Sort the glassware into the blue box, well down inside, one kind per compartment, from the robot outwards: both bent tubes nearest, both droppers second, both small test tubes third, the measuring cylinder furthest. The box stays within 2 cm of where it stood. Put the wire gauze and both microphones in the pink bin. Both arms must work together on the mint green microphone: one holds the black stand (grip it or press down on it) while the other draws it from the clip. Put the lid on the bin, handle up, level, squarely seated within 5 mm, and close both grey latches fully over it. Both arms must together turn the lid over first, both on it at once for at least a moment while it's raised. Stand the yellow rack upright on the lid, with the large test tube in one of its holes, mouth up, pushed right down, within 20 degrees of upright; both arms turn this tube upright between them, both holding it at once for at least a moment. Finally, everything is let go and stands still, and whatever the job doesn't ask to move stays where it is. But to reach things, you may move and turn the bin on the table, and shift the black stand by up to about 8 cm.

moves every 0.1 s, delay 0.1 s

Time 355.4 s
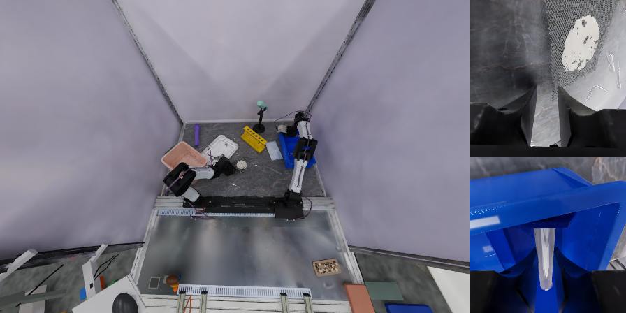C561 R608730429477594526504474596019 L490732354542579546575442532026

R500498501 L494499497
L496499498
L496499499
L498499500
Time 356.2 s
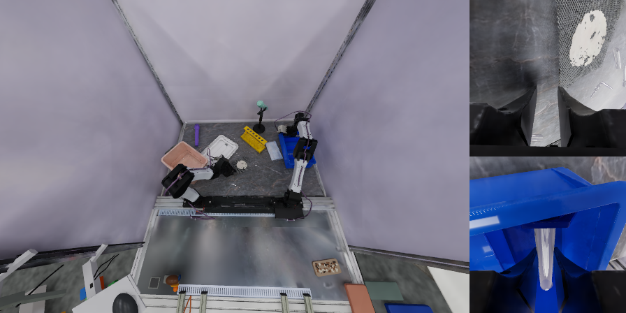C561 R608730429477594526504474596019 L488732353540580544577444532026

L501499502
L503499504
L505500506502501499500
L507500507502502498500
L509500509503502498500
L511501510503503497500
L511501510502503498500
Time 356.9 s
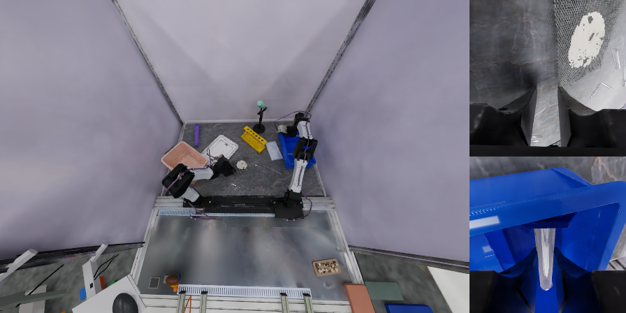C561 R608730429477594526504474596019 L489732353541579545576443530026

L509507508502502498500
L507512506
L505515504
L502515501499501501475
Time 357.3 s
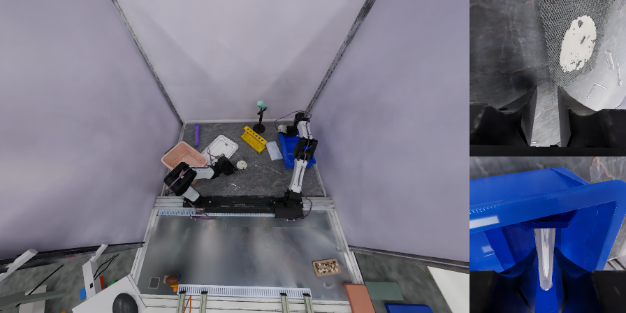C561 R608730429477594527504473596019 L491732356545576547575439527026

L499515498498500503475
L498513497497500503485
L497510497498500503500
L497510497498500503500
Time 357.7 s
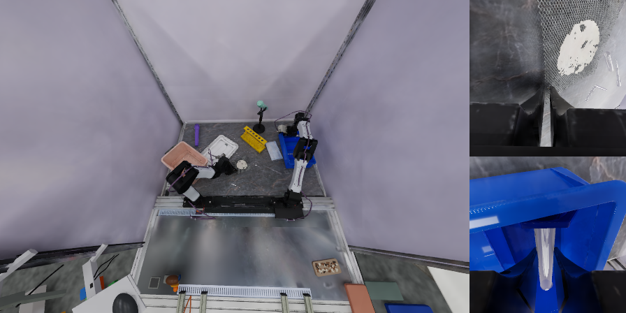C561 R608730429477593527504473596019 L492733356545576547574439527006

L497510497498500503500
L497507497498500503496
L497504496498500503496
L496501495497500503496
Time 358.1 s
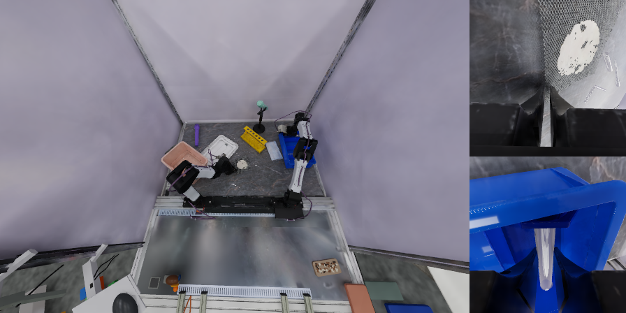C561 R608730429477593527504473596019 L492733357546575547574438526006

L496498496497500503496
L496495495497500503496
L496493496497500503496
L497494496498500503496
L498495498
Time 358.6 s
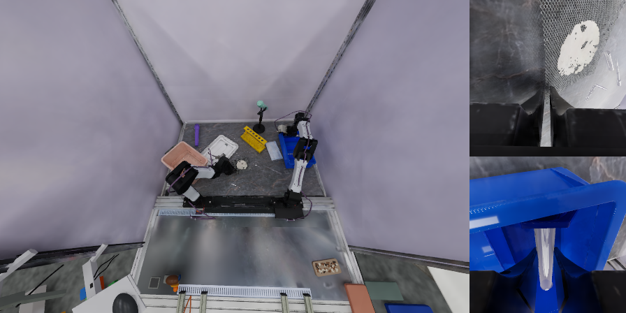C561 R608730429477593527504473596019 L491733356545576546575439527006

L499496499
L499495500
L499495500
L499495500
